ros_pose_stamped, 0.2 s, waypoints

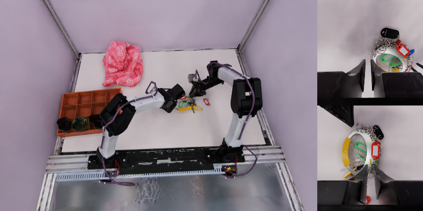R 349 -163 66, -7 80 -59, 100 8 -1, 15. L 286 -42 36, 43 -4 -90, 67 -65 35, 12. Camera -177 47 947, 47 -2 -89, -5 -100 0
right_pose: {position: {x: 0.3486, y: -0.1634, z: 0.0659}, orientation: {x: -0.605, y: -0.655, z: -0.304, w: 0.336}}
right_gripper: {position: 0.0153}
left_pose: {position: {x: 0.2858, y: -0.0425, z: 0.0359}, orientation: {x: 0.888, y: 0.402, z: 0.194, w: 0.110}}
left_gripper: {position: 0.0121}

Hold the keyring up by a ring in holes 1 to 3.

right_pose: {position: {x: 0.3486, y: -0.1634, z: 0.0659}, orientation: {x: -0.605, y: -0.655, z: -0.305, w: 0.336}}
right_gripper: {position: 0.0155}
left_pose: {position: {x: 0.2951, y: -0.0435, z: 0.0455}, orientation: {x: 0.881, y: 0.411, z: 0.198, w: 0.128}}
left_gripper: {position: 0.0110}
